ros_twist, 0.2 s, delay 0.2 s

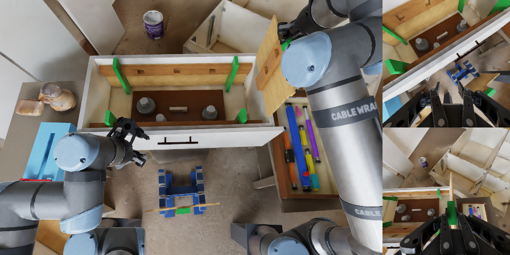R 625 -276 1030, 42 3 -90, 7 -100 0, 21. L 312 188 805, 24 -12 -96, -49 -87 -1, 52. Camera 148 6 1476, 37 -1 -93, 4 -100 2

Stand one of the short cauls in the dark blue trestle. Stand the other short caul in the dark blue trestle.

right_twist: {linear: {x: 0.000, y: 0.000, z: 0.000}, angular: {x: 0.00, y: 0.00, z: 0.00}}
right_gripper: {position: 0.000}
left_twist: {linear: {x: 0.151, y: 0.214, z: -0.004}, angular: {x: -0.01, y: -0.05, z: 0.88}}
left_gripper: {position: 0.052}
